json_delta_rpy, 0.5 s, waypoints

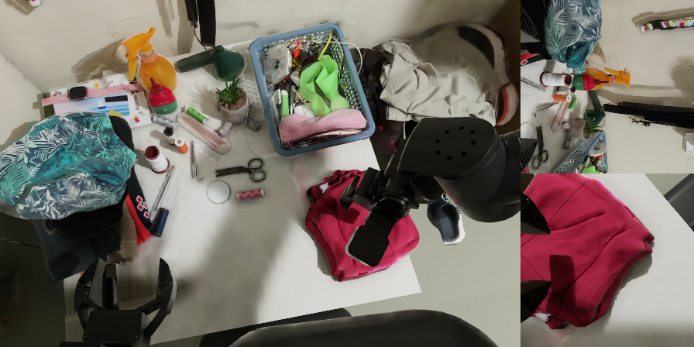R 281 -195 88, 1 0 -100, 63 78 1, 50. L 264 218 184, 95 -18 -25, -18 -98 2, 94. Camera 157 29 820, 30 -6 -95, -18 -98 0

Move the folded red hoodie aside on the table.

{"right": {"position": {"x": -8.2, "y": 0.0, "z": -34.4}, "rotation": {"roll": -0.3, "pitch": 0.5, "yaw": 0.5}}}
